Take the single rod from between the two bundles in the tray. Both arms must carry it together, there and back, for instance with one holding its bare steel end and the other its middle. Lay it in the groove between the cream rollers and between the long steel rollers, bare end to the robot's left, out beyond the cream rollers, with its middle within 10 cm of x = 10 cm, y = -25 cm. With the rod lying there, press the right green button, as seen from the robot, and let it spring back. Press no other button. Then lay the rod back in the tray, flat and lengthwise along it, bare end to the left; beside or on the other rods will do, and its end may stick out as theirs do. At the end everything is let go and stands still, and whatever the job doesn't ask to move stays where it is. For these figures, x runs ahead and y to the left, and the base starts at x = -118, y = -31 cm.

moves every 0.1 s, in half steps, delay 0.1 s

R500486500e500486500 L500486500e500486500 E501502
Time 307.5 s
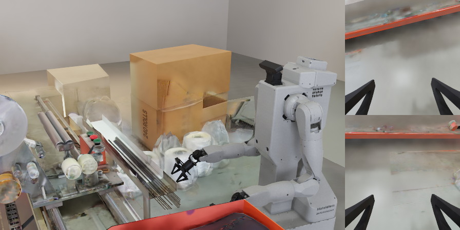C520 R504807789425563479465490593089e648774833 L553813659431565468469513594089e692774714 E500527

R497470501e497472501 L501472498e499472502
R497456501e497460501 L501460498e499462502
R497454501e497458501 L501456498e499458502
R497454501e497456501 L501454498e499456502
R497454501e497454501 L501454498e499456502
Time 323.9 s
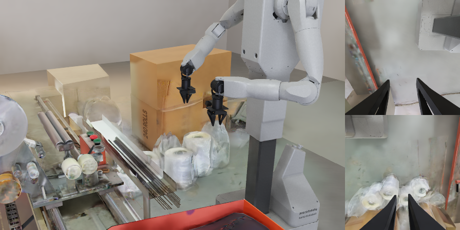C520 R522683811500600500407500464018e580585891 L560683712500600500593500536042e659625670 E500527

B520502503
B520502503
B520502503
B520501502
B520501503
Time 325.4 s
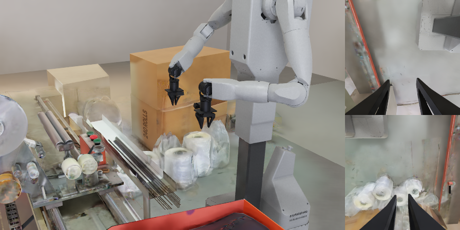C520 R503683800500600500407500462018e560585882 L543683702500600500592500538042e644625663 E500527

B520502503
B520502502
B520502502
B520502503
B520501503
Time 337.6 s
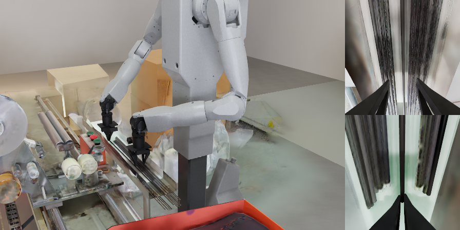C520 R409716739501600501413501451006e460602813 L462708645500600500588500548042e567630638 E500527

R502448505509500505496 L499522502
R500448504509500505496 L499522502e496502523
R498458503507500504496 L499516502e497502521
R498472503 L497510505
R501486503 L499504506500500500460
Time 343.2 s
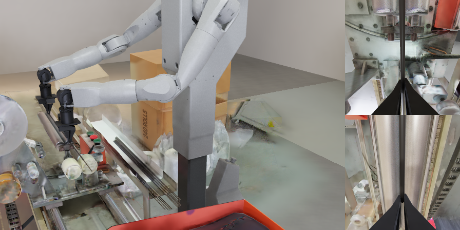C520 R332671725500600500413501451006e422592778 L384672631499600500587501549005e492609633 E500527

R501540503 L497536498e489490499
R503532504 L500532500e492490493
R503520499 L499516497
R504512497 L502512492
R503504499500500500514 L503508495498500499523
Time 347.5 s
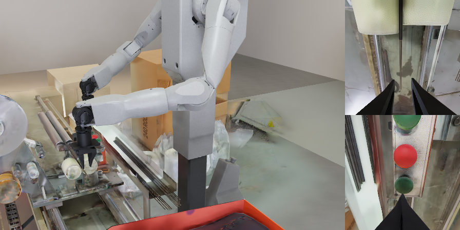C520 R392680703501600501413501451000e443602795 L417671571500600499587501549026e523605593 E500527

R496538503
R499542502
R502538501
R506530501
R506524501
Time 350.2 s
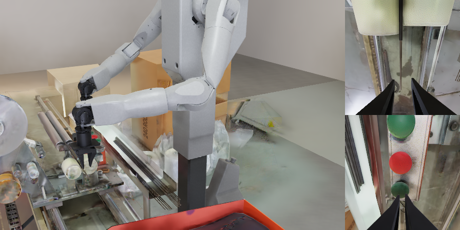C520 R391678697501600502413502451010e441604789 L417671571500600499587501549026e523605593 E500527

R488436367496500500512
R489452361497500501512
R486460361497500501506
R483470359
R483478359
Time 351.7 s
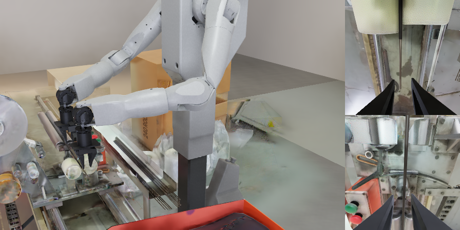C520 R385671631500600500413500450027e433603727 L417671571500600499587501549026e523605593 E500527

R497494501
R499496502
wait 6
R500504500 L500504500
R498510499 L500510500
R498526496 L497520501
R496538495 L496530500
R499538493 L496532500
R505534491 L497530501
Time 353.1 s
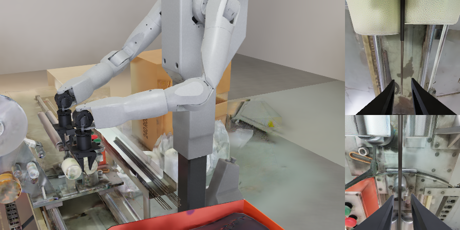C520 R382676632499600501413500451027e433603726 L417675571499600499587501549026e522606595 E500527

R506524494 L499520502
R505514496 L500512500
R505504496500500500473 L500504500500500500473
R503500495500500500473 L501502498500500500473
R502498497500500500486 L501500498500500500486e499492493
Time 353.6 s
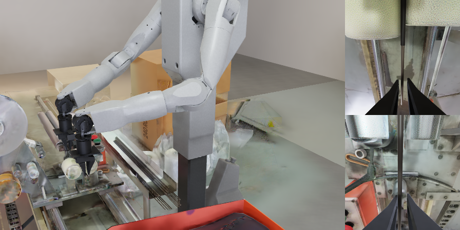C520 R383681632501600501413501451010e435604723 L416679571499600499587501549009e520606596 E500527

R497498494
R498498492
R497498494
R498498495
R498498495
R498500495
R498498495
R498498495
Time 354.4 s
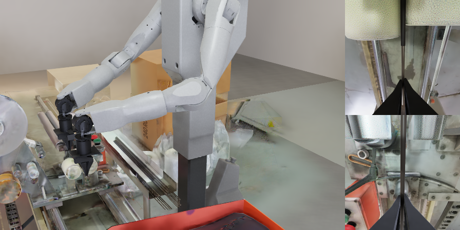C520 R383681632501600501413502451006e435604723 L416679571499600499588501548004e520606595 E500527

R498498496
R498498496
R498498496
R498498496
R498498496
R497498496
R497498496
R497498496
R497484496 L499484502
R499468497 L499472502
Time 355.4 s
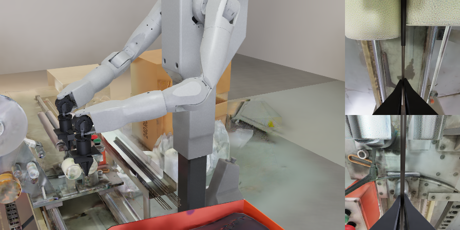C520 R383681632501600501413502451005e435604724 L416679571499600499587501548004e521606595 E500527

R518444505 L519448506
R535424511 L535432511
R575430517 L567438519
R604446519 L597456523
R632474526499502493496 L629484527e633486451
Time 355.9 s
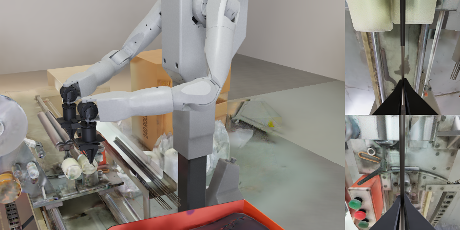C520 R389667634497600501413497451005e433605733 L424666573498600499587502550004e532605589 E500527

R645494529499502493496 L644502530e643478454
R646504527499500493496 L648512526e645474462
R645508524501500494496 L654516525e649470472
R646524522501500494496 L653532526e645470483
R641532522499500493496 L644542526e630470493
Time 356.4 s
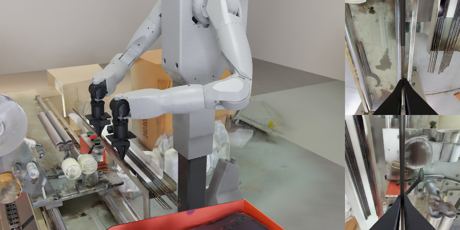C520 R417667639497600500413498451005e437610746 L451666579499600500587501549004e559601581 E500527

R601526516499502493496e591556514 L601534520e590478500
R610542521501502494496e602556519 L603546521500504496496e582480505
R575528513501502494496 L568534513
R584538513501500494496 L576542515
R553520507e559524506 L550526510
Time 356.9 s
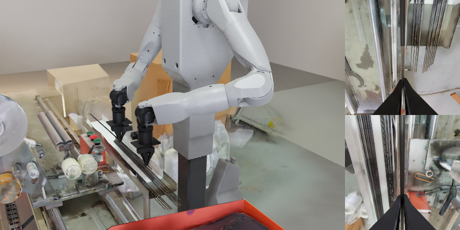C520 R441676644499600501413499450006e458623750 L475675583500600500587500550004e581597581 E500527

R566544510e583530508 L565554519
R586576514499502493496 L579582522
R587600517501502494496 L583608524502504497496
R582608521502502492496e615526500 L579618526503504495496
R551596515503502495496e608520488 L547604518
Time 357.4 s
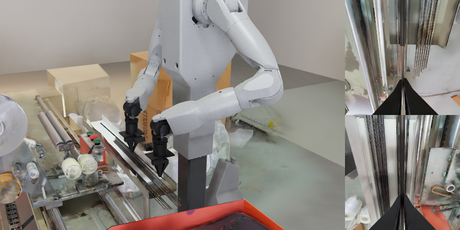C520 R455693646498600500413499450006e476629751 L490692586499600499587501550004e590597585 E500527

R534584505e595514478 L525586509
R527558501501504494496 L514560503
R517534503 L506538506
R504510500e525500489 L498516503
Re521500491 L496502502
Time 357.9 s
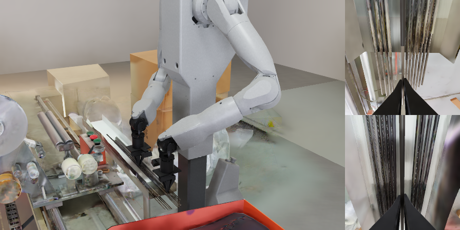C520 R460709648500600501413500450006e492632748 L495708587500600500587500550004e591602591 E500527

R505492498
R505492498
R505494498
R505494498
R503494499
R503494499
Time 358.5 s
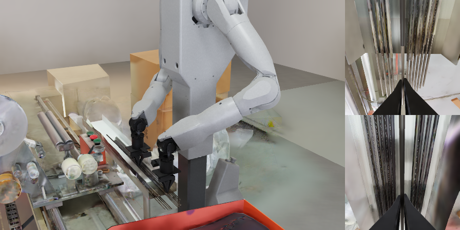C520 R460710648500600501413501450006e494632747 L495709587499600499587501550004e591603592 E500527

R501494498
R501496498
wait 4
R498506499 L498508499
R497516498 L497518498
R497530498 L493530501
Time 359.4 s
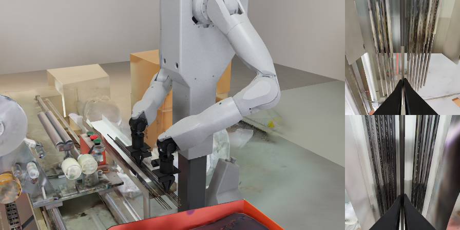C520 R461710648501600501413501451005e495632747 L495709587499600499587501549004e590603592 E500527

R494538499e534498476 L491538500
R498528499e536498477 L494530499
R504518498 L496518500
R505508498500498500514 L501506503501500498514
R498502499499498502506 L499500502502500501506
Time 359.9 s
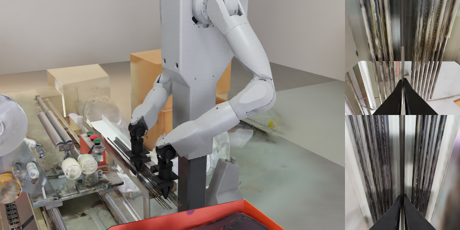C520 R460716647501600501413501451006e499632743 L494716587500600499588501548004e587606595 E500527

hold
R501504507 L496498495
R501508510 L496496495
R501508510 L496496495
R501504507 L497496498
R499504506
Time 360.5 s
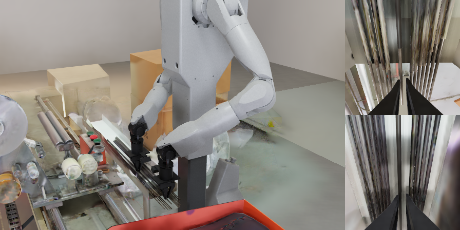C520 R459715646500600500413500451011e499632743 L494716588500600500588500547010e587606594 E500527

R500502504
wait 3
R502486501 L500484500
R502470501 L500468500
R505432503500500500507 L505432503500500500507
R506402506499502502507 L516406500498500499507
R513390510499500502520e522500526 L530394501498500499521
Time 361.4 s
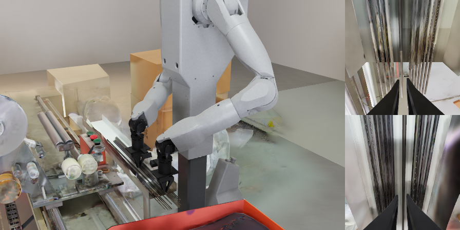C520 R461707647501600501413501450015e499632745 L493708590499600502588501548013e590603592 E500527

R522394515499500502517e524500527 L535398506499502497517
R528424511498502499517 L535428511499502497517
R528448504497500498509 L526452508499502497509
R502474505499502502505 L517480503499500497505
R496490507 L509492505
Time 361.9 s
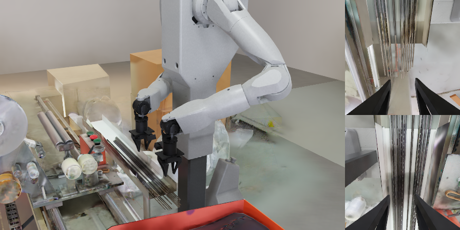C520 R465689648500600500413500450039e501632750 L498689589499600500588501548038e598592585 E500527

R501496503 L503498502
R500496500 L503500502
R500494500
R500494500
R500496500
hold
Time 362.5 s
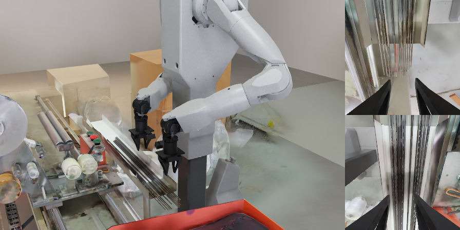C520 R465688649500600500413500451039e501632751 L499689590499600500588501548038e598591584 E500527

hold
hold
hold
hold
hold
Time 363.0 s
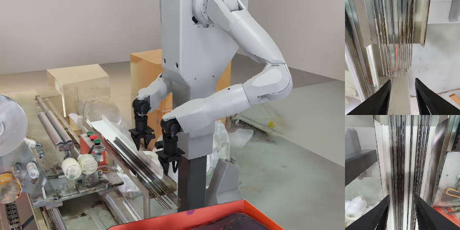C520 R465688649500600500413500451039e501632751 L499689590500600500588500548038e598591584 E500527

hold
hold
hold
hold
hold
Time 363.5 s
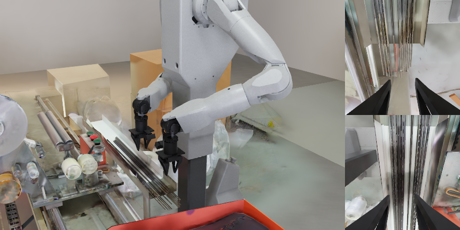C520 R465688649500600500413500451039e501632751 L499689590500600500588500548038e598591584 E500527

done
